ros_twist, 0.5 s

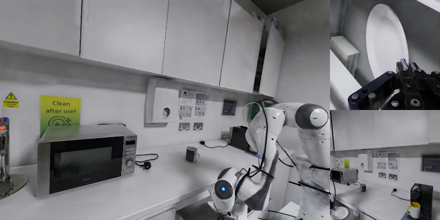R 272 298 -112, 30 -55 -78, -39 67 -63, 5. Camera -132 960 489, 86 -50 -9, -49 -87 10

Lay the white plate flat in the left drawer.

twist: {linear: {x: -0.001, y: 0.000, z: -0.025}, angular: {x: -0.02, y: -0.01, z: 0.00}}
gripper: {position: 0.000}
